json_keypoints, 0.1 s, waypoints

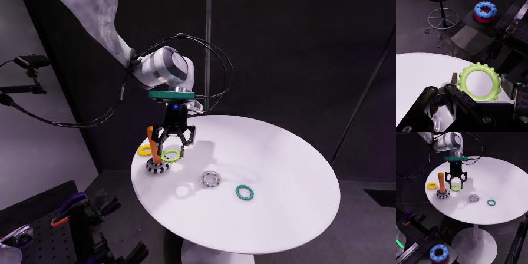R 454 -83 164, -57 -44 -69, -60 80 -2, 66. Camera 254 -418 454, 60 63 -48, 72 -69 -1
{"arm": {"points": [522.4, -29.7, 246.6, 479.6, -117.5, 164.6, 428.1, -48.1, 162.7]}}

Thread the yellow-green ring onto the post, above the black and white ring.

{"arm": {"points": [533.0, 51.3, 320.3, 477.7, -17.1, 235.3, 450.7, 21.1, 235.1]}}
